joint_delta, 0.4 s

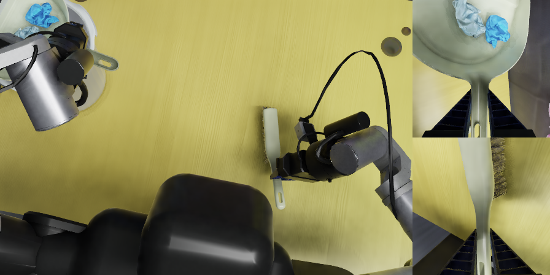R joints -31 -65 40 -110 -90 71 -61, 250 -166 94, -12 48 -87, 9 -87 -49, 22. L joints -4 132 26 -131 102 66 -54, 371 284 413, 48 20 -85, 88 -13 46, 26. Camera 80 -23 1300, 19 4 -98, 19 -98 0

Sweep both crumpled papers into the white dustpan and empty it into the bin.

R500500500500500500500478 L506426492565550487529474
